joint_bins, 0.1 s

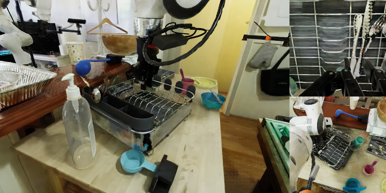R joints 8 14 7 -109 -6 123 34, 591 148 176, 0 -4 -100, 27 96 -4, 26. Camera 391 614 380, 36 -82 -44, -91 -42 4

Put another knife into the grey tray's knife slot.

128 129 128 126 128 131 128 77
